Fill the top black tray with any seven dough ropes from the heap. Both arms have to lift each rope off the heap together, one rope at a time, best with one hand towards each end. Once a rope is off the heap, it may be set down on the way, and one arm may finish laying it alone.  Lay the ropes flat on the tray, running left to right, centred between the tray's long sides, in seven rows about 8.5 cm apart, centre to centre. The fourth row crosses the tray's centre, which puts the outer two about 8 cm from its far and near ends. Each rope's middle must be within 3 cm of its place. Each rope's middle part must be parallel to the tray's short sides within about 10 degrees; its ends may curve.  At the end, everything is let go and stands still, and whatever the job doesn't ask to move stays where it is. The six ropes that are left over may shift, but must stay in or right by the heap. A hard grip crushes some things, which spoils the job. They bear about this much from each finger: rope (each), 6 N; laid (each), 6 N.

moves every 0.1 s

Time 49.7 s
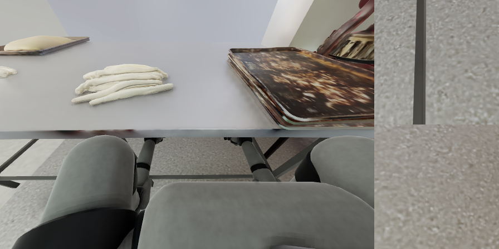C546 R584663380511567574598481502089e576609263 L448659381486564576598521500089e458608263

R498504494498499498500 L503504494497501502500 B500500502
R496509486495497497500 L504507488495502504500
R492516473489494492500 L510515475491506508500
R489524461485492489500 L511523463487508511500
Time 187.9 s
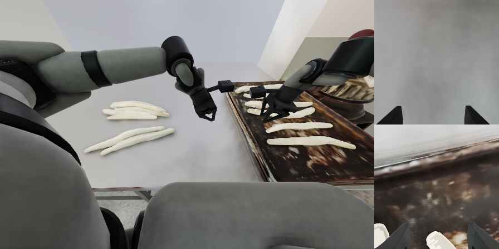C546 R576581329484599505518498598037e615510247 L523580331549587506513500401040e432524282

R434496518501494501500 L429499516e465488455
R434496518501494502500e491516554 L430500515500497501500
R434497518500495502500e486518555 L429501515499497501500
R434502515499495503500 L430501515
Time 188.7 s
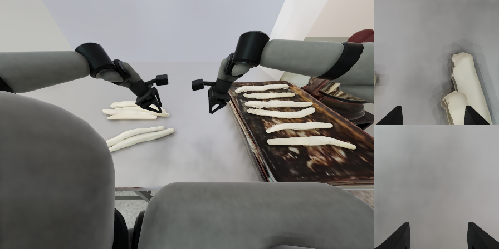C546 R528581342480598503508499600037e599522285 L473581342549587507514499401040e418518257

R433500517500497504500 L431503515
R433499517500497504500 L432503514500499501500
R433500517500497504500 L433503513
R432500516500497504500 L433503513500500501500
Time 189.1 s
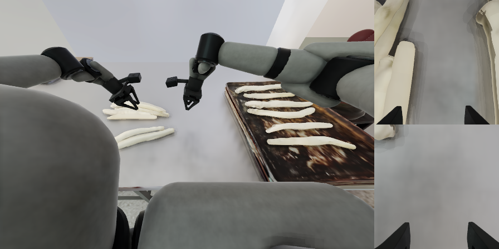C546 R500583351475597502504499600037e577528300 L442582350548588507515500401040e416521257

R432500515500497505500 L433503514
R431500514500497505500 L436504514499501500500
R438500511499497504500 L447505513
R444498508499497504500 L455506511
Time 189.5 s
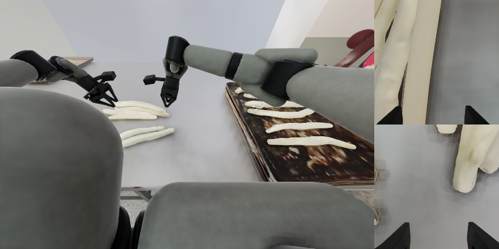C546 R476584357471596501503499600037e556531304 L416583355547588507514500401040e416527263

R460497506500498503500 L471505508
R473497503500498503500 L482503506500501500500
R486497501 L494500504
R496498501 L500498502
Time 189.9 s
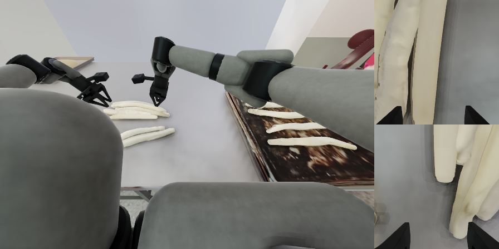C546 R466584358468595501500499600037e546531304 L409584357547588506514500401040e417532269

R500498501 L501498500
R500498501 L500497500
R500497501 L500497500
R500497501 L501498500
R500498501 L500498500
hold
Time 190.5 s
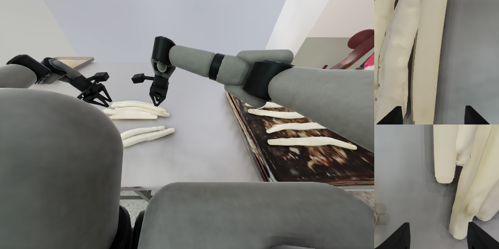C546 R466584358468595500500500600037e546531304 L409584357547588506514500401040e417532269

hold
L500498500
hold
B500504500
B500509500
B500513500
B500517500
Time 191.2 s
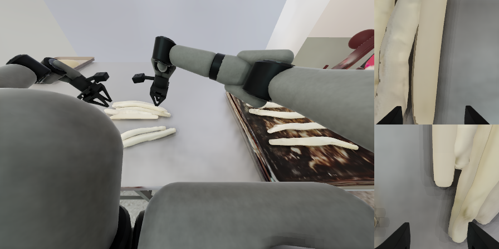C546 R466584358467595500500500600037e546531304 L409584357547588506514500401040e417532269

B500518500
B500518500
B500518500
B500513500
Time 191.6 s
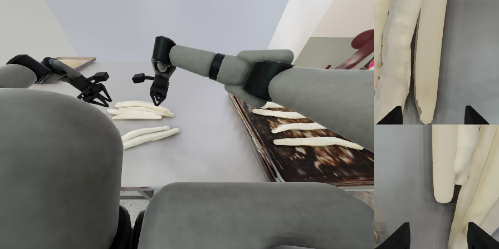C546 R466584358467595500500500600037e547531304 L409584357547588506514500401040e418532269

B500508500
hold
hold
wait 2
R500507500 L500507501
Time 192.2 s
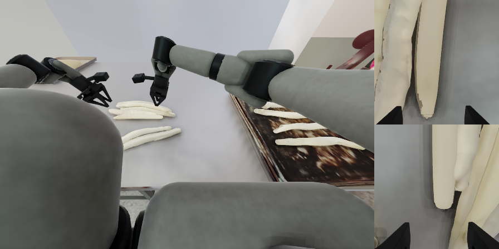C546 R466584358467595500500500600037e546531304 L409584357547588506514500401040e417532269

R500514500 L499515501
R501532500 L498531501499501499500
R502544500501501499500 L497545502
R501547498 L499548502
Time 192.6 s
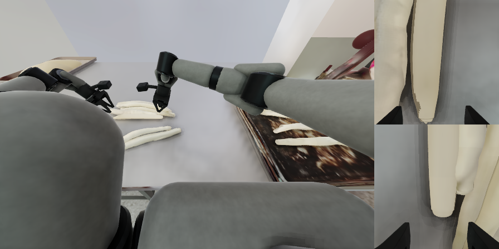C546 R467596359467595501502500600037e547538305 L407596357547588505512499401040e418538271

R499540498 L502542502500501499500
R499527498 L501528502
R500520497 L500519501
R499513496 L501511500e503499504
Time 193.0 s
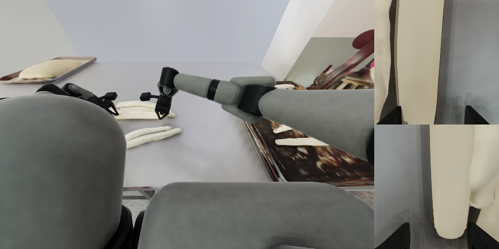C546 R467606358467594501502500600037e547544305 L408607357548588504511498401040e419543274

R498510494 L502508498e502496501
R495506494 L507504498
R491503494 L510503499
R488502495 L514502500
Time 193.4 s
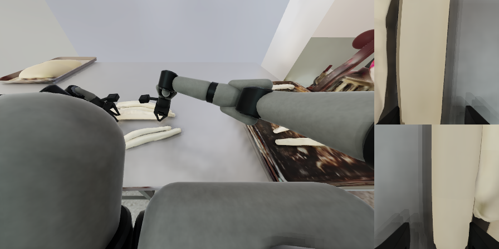C546 R465608357467594501501499600037e546546305 L410609356548588505512499401040e419542273

R487502497 L515500501
R489502497 L512499502
R500500500 L500500500500500500500
R500500500 L500500500500500500500 B500500500
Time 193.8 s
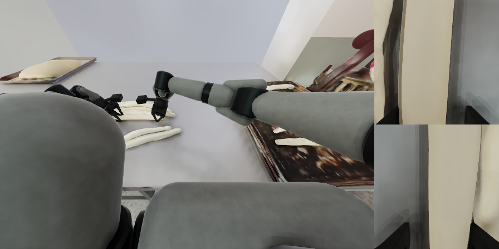C546 R462608357468595501501499600037e543546305 L413608357548587504511499401040e419541273

L496499500
hold
hold
hold
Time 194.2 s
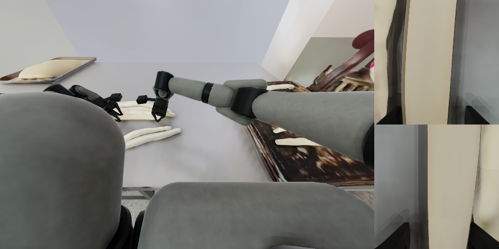C546 R462609357468595501502499600037e543546305 L413608357548587504511499401040e419541273

R498500502500500500483 L504500502500499501482
R496500505501500500483 L508500505501499501482
R496500503500500500491 L507500504501500500490
R496499500 L504499502
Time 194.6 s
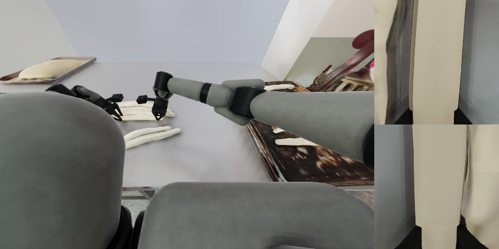C546 R462609358468595501502499600020e542545304 L413609357547588505513499401023e419541272

R497496500 L503497501
R498494500 L503496501
R498487500 L503488501
R499480499 L504480502
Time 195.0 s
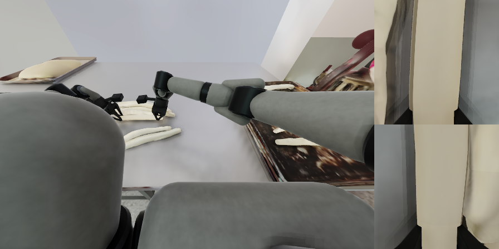C546 R462608359468595501502500600020e542544304 L414608357547588505513498401023e419539272

R499469499 L505469502
R499463496 L505462500
R500461495 L506460499
R502462495 L506461499
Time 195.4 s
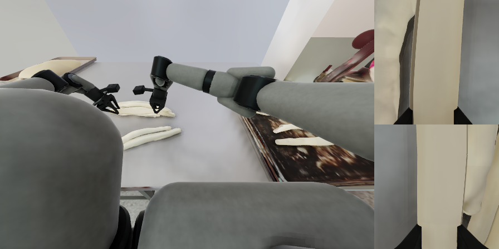C546 R463597358468595501502499600020e543539305 L415597357547588505513499401023e418534269

R502471496 L506471499
R501479497 L504479499
R501490497 L503490499
R500494498 L503495500
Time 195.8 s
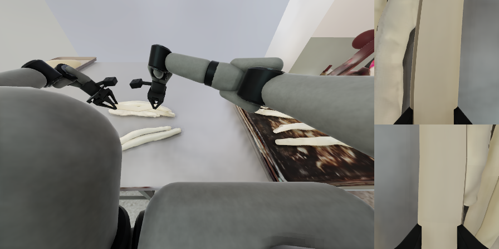C546 R463589357468595502501499600020e544535304 L416589356547588506513499401023e418530267

R500497499 L502497501
R500497499 L502497501
R500497499 L502497500
R500497499 L502497500
R500497499 L502497501
R500498499 L501497501
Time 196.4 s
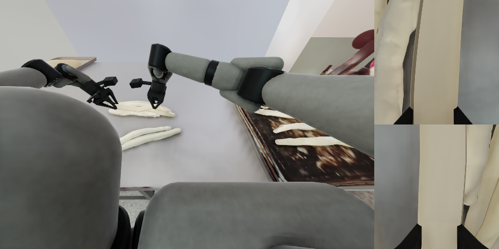C546 R463588357468595501501499600020e544534304 L416588356547588505513499401023e418530267

hold
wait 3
B495500500
B491500500
B486500500
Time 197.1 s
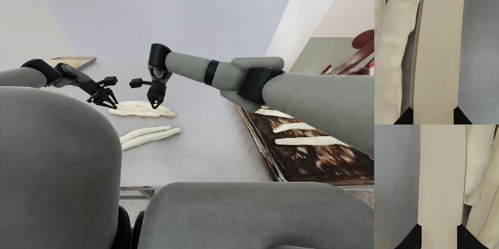C546 R463588356468595501501499600020e544534304 L416588356547588505513499401023e418530267

B483500500
B482500500
B482500500
B482500500
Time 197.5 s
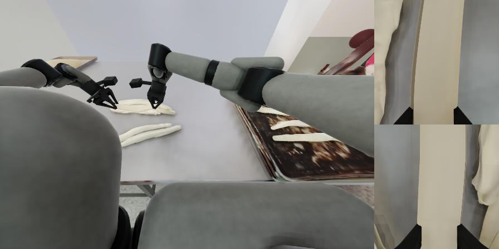C546 R463588356467595501501499600020e544534304 L416588356547588505513499401023e418530267

B482500500
B482500500
B482500500
B482500500
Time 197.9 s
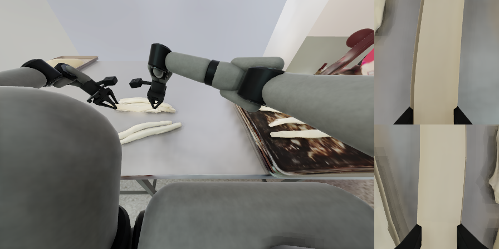C546 R463588356467595501501499600020e544534304 L416588356547588505513499401023e418530267

B483500500
B483500500
B483500500
B482500500
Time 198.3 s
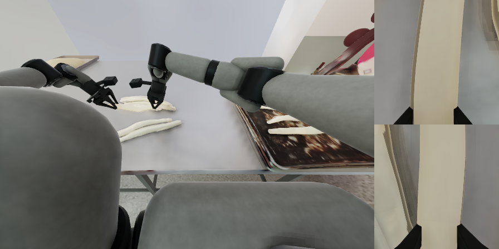C546 R463588356467595501501499600020e544534305 L416588356547588505513499401023e418530267

B487500500
B491500500
hold
hold
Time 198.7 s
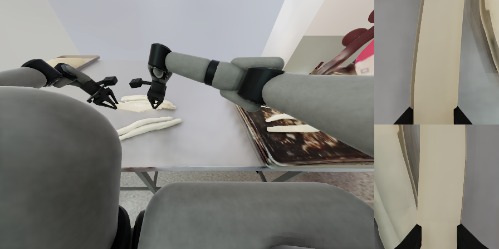C546 R463588356467595501501499600020e545534304 L416588356547588505513499401023e418530267

hold
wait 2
R506497499 L506498499
R513495499 L512495498
R526492498 L525491496
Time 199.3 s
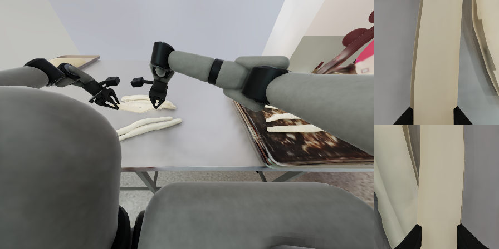C546 R464587356467594501501499600020e547534305 L419588355548588504512498401023e417529266

R537491496500499499500 L534487495
R552491494 L547485493
R562491493 L556485492
R570495493 L563487491
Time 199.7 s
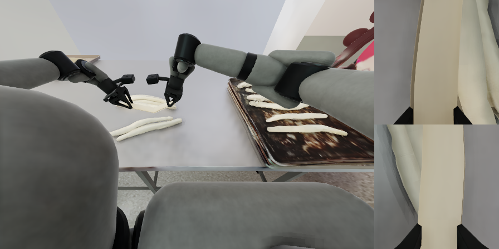C546 R485582352467594501499499600021e569531303 L441584352547588504512498401023e418522260

R573497493 L565490490
R574499492500501498500 L566493489
R574501492 L565495490
R574502492 L566497491
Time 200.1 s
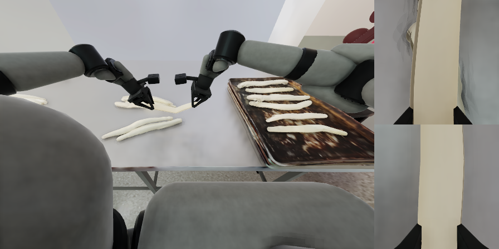C546 R513580348468595502499498600021e592527292 L467582347547588505513498401023e419519260

R575502491 L568498490501500499500
R575502490499501499500 L569498489
R574502489 L569497490
R574502488 L569497489e513514533
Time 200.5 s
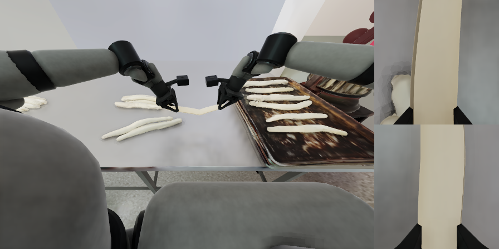C546 R541580344469595501498498600021e609521274 L495581343548588505514499401023e423521269

R574502487 L570498488e517518537
R574501486 L570499486
R572501484499501499500 L571501483500501498500
R572500481 L570499481
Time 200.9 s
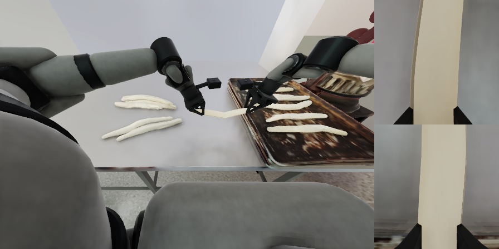C546 R568579338469595501497498600021e617516255 L522581337548588506514499401023e433528285

R571500480 L570498479
R572502479 L572498477
R571503477499501499500 L571499477e554528536
R571504475 L571499476
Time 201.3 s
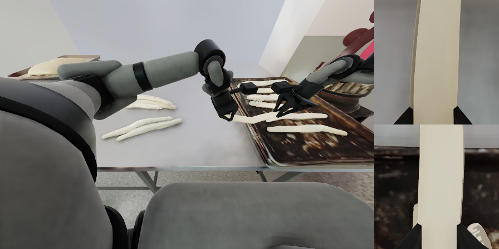C546 R595578330470595502496497600021e617510241 L549582328548588506514500401023e452537299

R571503475 L571498476500501498500
R570503475 L570498475
R569504474 L569499474e560486507
R569504474 L570499475500500498500e560476501
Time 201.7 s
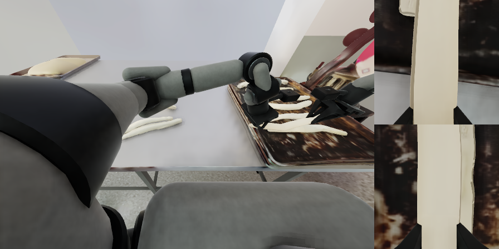C546 R622579321471596501496497600021e616509236 L576583318549587505514498401023e476539305

R569504475498501499500 L569495478
R565506476 L566498478
R560509478 L563504476
R551517481 L554512479e551484483
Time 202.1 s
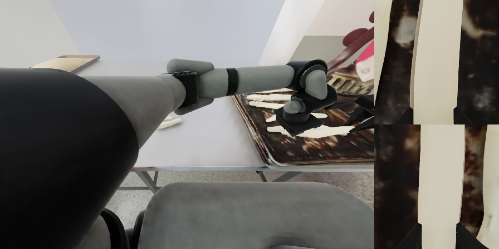C546 R646579313472596501498498600021e617510239 L598583312550586506514498401023e497535303

R543522484 L547515482e544483480
R528526489 L533517486
R519527492 L524519491
R509523496 L515517494
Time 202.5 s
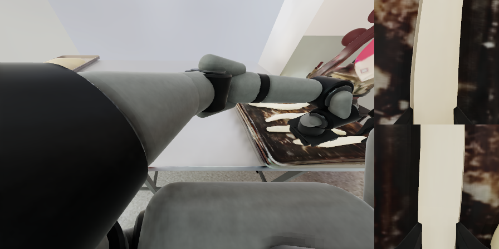C546 R660588308472596501499499600021e620518246 L612592307549587507514500401024e511531296

R504519498 L509512498e509492492
R501514499 L507506495e506487493
R498511500 L506501496
R498508500499498500516 L505498497499500498515
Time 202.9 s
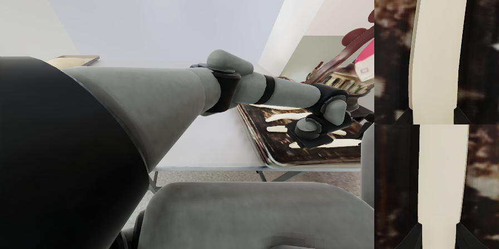C546 R662592308472596501499499600024e621520248 L613596307549587507514500401026e513529294

R498506499499498500516 L505498497499500498515
R499505499499499500509 L504498497499500499509
R500503498 L503499498
R500503498 L502499499
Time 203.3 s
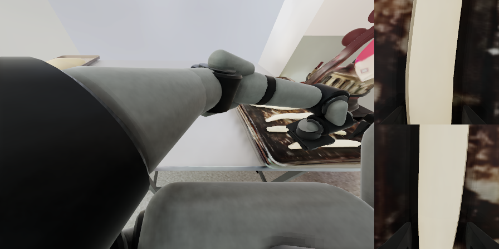C546 R661592308472596500498499600035e621520248 L614596306549587507514500401037e513529294

R500503498 L502499499
R500503499 L501499500
R499502500 L501499500
hold
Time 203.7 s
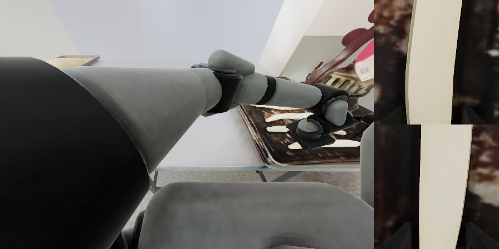C546 R661593308472596500498500600035e621520249 L614596306550586507514500401037e514529294

hold
hold
R501493499 L500492499
R500486499 L500486499
R500472499 L499474501
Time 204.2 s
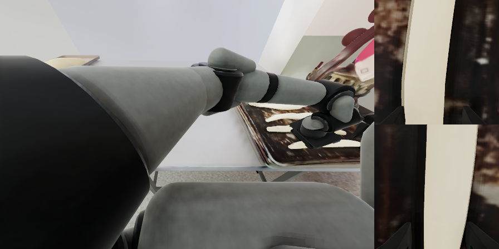C546 R661592307471596498497502600035e621520248 L615591305551586505514497401037e514528294

R500459501 L497466500e499472493
R501452502 L497461502e498471493
R501470501e498490493 L497476504e498488498
R500472501 L497477502
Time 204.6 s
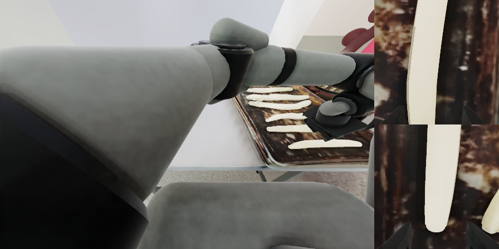C546 R661578307472596499497500600035e620515245 L615579304551586505514497401037e513521292

R499482499e499494496 L495488502e498499502
R500483500 L499484503
R500483500 L496489502
R500489499 L497492502
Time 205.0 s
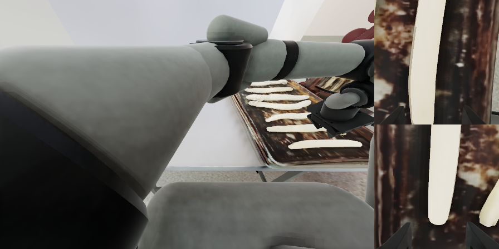C546 R661573307472596498496501600035e619514244 L615573304551586504514497401037e513520292

R500493500 L498497503
R500495501 L497501503
R499495501 L497501503
R499495501 L497501502
R500495501 L497501502
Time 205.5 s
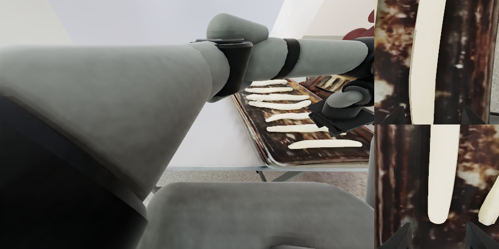C546 R661572307472596499497500600035e619514244 L615573304551586504514497401037e513520292

R500497500 L497500503
R500498500 L498500502
hold
hold
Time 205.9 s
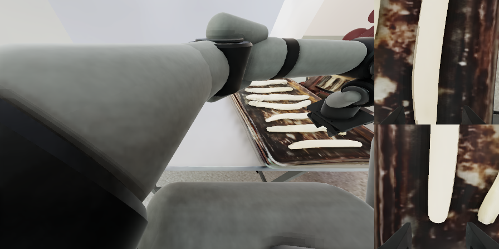C546 R661572307472596499497500600035e619514244 L615573305551586505514498401037e513520292

hold
hold
hold
hold
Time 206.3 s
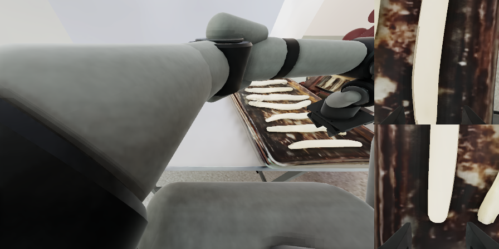C546 R661571307472596499497500600035e619514244 L615573305551586505514498401037e513520292

hold
hold
hold
hold
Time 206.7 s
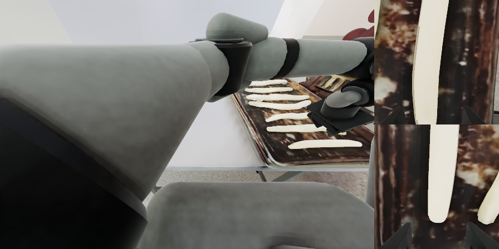C546 R661571307472596499497500600035e619514244 L615573305551586505514498401037e513520292

hold
hold
hold
hold
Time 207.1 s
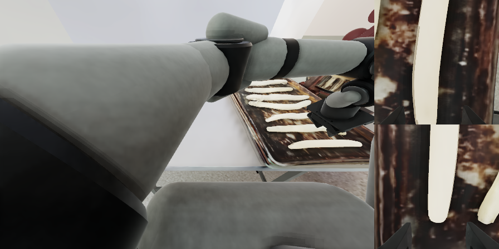C546 R661571307472596499497500600035e619514244 L615573305551586505514498401037e513520292

done
